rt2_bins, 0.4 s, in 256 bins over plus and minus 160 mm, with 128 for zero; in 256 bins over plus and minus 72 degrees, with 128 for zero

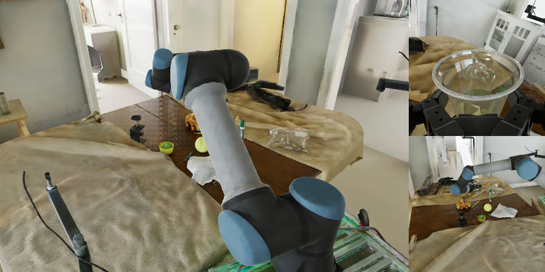R 678 -127 172, -52 -81 -28, -85 44 30, 79. Camera -331 437 652, 78 -39 -49, -45 -89 0

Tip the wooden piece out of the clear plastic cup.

0 96 61 112 159 170 137 16
